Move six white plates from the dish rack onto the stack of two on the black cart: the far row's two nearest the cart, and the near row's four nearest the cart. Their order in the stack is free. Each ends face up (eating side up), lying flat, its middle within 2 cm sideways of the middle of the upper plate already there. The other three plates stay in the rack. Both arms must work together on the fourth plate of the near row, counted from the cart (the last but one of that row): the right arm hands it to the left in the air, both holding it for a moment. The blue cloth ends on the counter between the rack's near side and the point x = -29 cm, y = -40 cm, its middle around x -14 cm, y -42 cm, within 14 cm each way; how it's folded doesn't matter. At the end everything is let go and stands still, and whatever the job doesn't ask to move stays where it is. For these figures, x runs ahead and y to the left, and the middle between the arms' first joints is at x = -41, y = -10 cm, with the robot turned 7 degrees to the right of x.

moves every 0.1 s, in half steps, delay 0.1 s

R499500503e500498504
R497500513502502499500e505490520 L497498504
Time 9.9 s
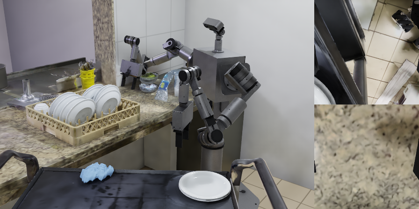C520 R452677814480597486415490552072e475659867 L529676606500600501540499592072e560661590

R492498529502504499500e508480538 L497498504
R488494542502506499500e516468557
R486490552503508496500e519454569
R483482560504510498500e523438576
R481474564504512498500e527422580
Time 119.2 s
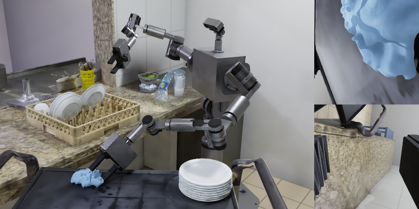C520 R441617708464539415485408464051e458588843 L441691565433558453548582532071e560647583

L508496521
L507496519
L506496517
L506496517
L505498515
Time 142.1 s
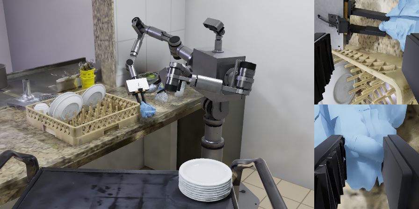C520 R477699791529577442410500455025e474593883 L501664768448556564535583455049e522604652

R496524505
R496526506
R496528506
R496528506
R498522505
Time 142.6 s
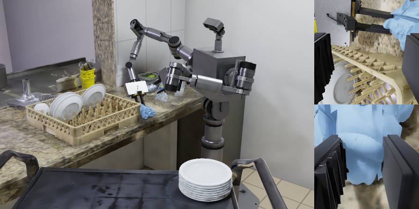C520 R475705793528577442410500456025e472595882 L501664768448556564535583455049e522604652

R499510503500500500540
R500502500500500500540
R500500500500500500531
R500500500498500501508
hold
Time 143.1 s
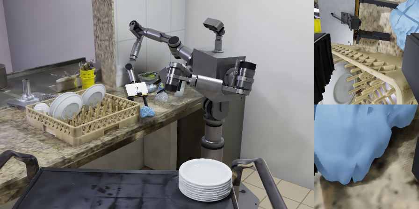C520 R475707793528577442410500456071e472597881 L501664768448556564535583455049e522604652

hold
hold
hold
R496490506
R493482513
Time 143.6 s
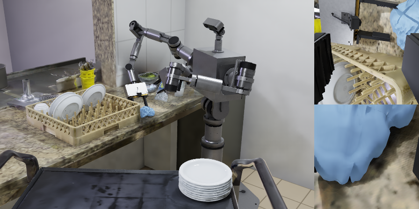C520 R475707794528576442410499456071e472597881 L501664768448556564535583455049e522604652

R490480516
R490478516
R494486510
R494486510
R492482515
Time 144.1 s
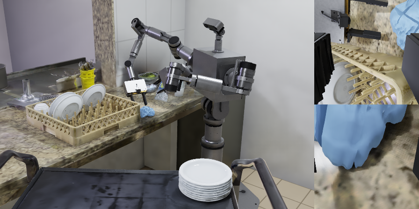C520 R473702797528576442410500456071e475593884 L501664768448556564535583455049e522604652

R489480514
R491478513
R494486510
R496484505
R498476501
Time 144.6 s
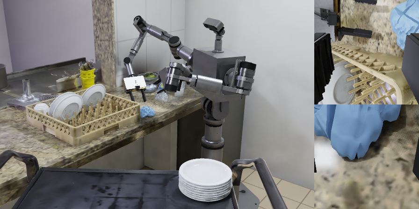C520 R472697800528576442410500456071e479590886 L501664768448556564535583455049e522604652

R499472498
R499472498
R497472499
R498472501
R500476500
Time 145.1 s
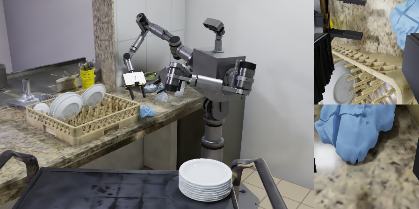C520 R471690801528576442410500456072e482588888 L501664768448556564535583455049e522604652

R499488498
hold
hold
hold
hold
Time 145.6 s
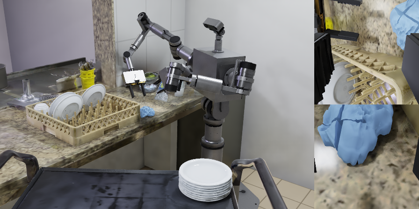C520 R471688800528576442410499456072e484587889 L501664768448556564535583455049e522604652

hold
hold
hold
hold
hold
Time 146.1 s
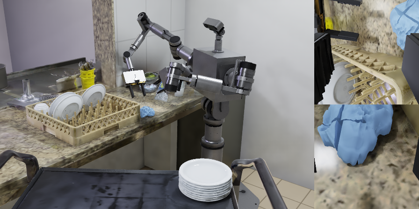C520 R471688800528576442410499456072e484587889 L501664768448556564535583455049e522604652

hold
hold
hold
hold
hold
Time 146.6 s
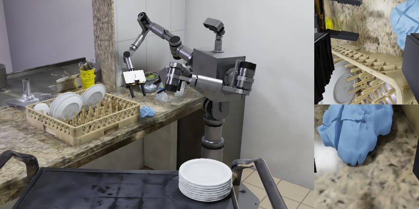C520 R471688800528576442410499456072e484587889 L501664768448556564535583455049e522604652

done
